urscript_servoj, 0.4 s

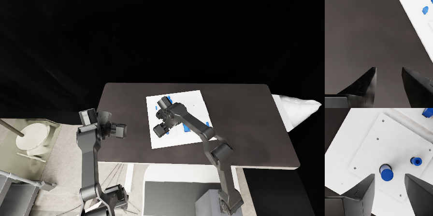R joints 37 120 99 -54 -1 -4, 371 31 90, 21 18 -96, 66 -75 0, 31. L joints 19 67 59 -44 18 21, 309 301 209, 66 -10 -75, -14 -99 0, 27. Camera -95 24 945, 57 4 -82, 3 -100 -3
servoj([0.6419, 2.0920, 1.7327, -0.9397, -0.0216, -0.0751]) # right
rq_move(164) # right
servoj([0.3353, 1.1617, 1.0306, -0.7725, 0.3093, 0.3636]) # left
rq_move(176) # left

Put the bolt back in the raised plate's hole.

servoj([0.6454, 2.0867, 1.6755, -0.8703, -0.0104, -0.0028]) # right
rq_move(161) # right
